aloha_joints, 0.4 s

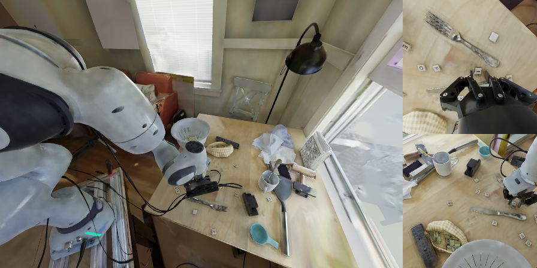R joints -23 25 10 -142 -21 165 -68, 450 -77 24, -1 1 -100, -96 26 1, 39. Camera 330 -358 709, 35 64 -68, 87 -49 -2
[-0.407, 0.443, 0.170, -2.471, -0.363, 2.884, -1.179, 0.45]

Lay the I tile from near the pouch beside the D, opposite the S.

[-0.376, 0.461, 0.142, -2.462, -0.376, 2.899, -1.143, 0.44]
